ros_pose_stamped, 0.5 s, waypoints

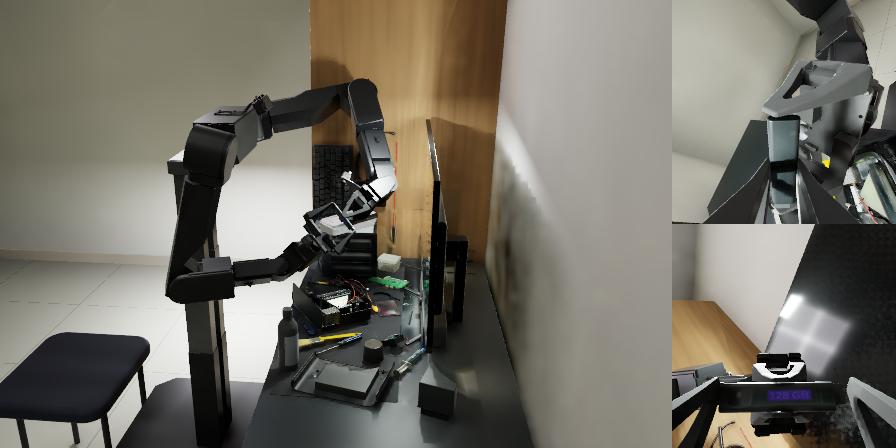R 321 -71 299, 73 10 67, 66 -36 -66, 99. L 329 -59 305, -63 -72 -29, -36 59 -72, 20. Camera 477 -1704 884, -10 93 -34, 99 10 0
right_pose: {position: {x: 0.3210, y: -0.0714, z: 0.2993}, orientation: {x: -0.357, y: 0.191, z: -0.743, w: 0.532}}
right_gripper: {position: 0.0992}
left_pose: {position: {x: 0.3293, y: -0.0591, z: 0.3046}, orientation: {x: 0.003, y: -0.802, z: 0.451, w: 0.392}}
left_gripper: {position: 0.0196}

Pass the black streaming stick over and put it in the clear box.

right_pose: {position: {x: 0.2940, y: -0.0568, z: 0.3017}, orientation: {x: -0.480, y: 0.181, z: -0.544, w: 0.664}}
right_gripper: {position: 0.1000}
left_pose: {position: {x: 0.3532, y: -0.0318, z: 0.3078}, orientation: {x: 0.063, y: -0.860, z: 0.383, w: 0.331}}
left_gripper: {position: 0.0081}
